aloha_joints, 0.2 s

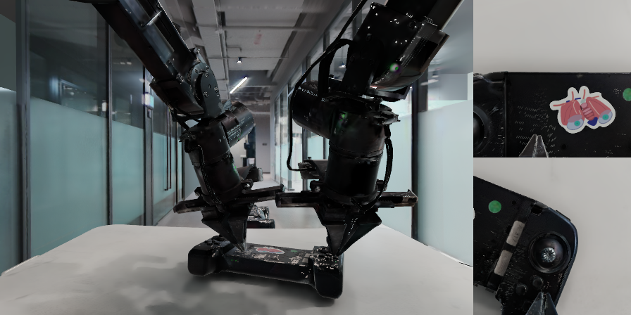R joints 28 109 61 -17 13 26, 371 -119 55, 42 1 -91, 4 -100 1, 0. L joints -33 131 96 -29 4 -15, 435 5 42, 29 -30 -91, -34 -92 19, 0. Camera -23 7 182, 100 1 -2, 1 -100 0
[-0.573, 2.284, 1.678, -0.508, 0.068, -0.258, 0.00, 0.494, 1.899, 1.073, -0.292, 0.220, 0.448, 0.00]

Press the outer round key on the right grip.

[-0.572, 2.296, 1.672, -0.531, 0.056, -0.253, 0.00, 0.493, 1.913, 1.076, -0.296, 0.213, 0.451, 0.00]
